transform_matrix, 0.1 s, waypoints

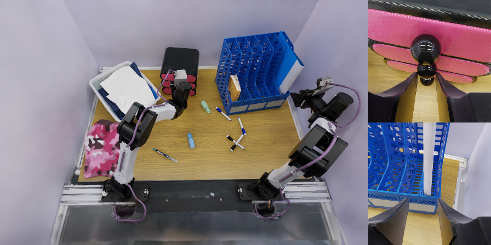R 400 -485 216, 95 27 -13, 28 -96 4, 42. L 523 65 105, 95 8 -29, 9 -100 1, 27. Camera -170 42 962, 49 0 -87, -1 -100 0
right matrix: 0.113 0.278 0.954 0.400 0.072 -0.960 0.272 -0.485 0.991 0.038 -0.128 0.216; gripper: 0.042
left matrix: 0.286 0.090 0.954 0.523 0.040 -0.996 0.082 0.065 0.957 0.015 -0.289 0.105; gripper: 0.027

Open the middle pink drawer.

right matrix: 0.119 0.280 0.953 0.401 0.068 -0.959 0.273 -0.485 0.991 0.032 -0.133 0.217
left matrix: 0.311 0.066 0.948 0.513 0.043 -0.998 0.055 0.054 0.949 0.024 -0.313 0.099; gripper: 0.017
